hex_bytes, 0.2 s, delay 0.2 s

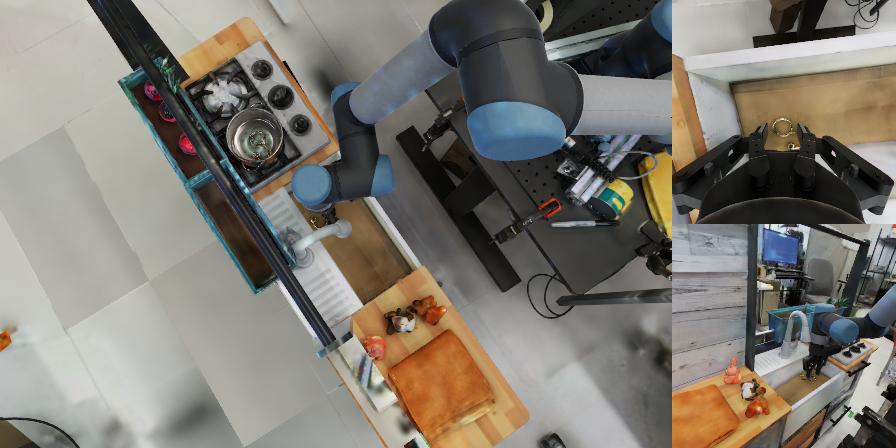R -20 1354 251, 8 100 5, 45 1 -89, 46. Camera 1411, 0 99 15, 100 0 0

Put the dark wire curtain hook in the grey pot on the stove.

8017FF824800800800748
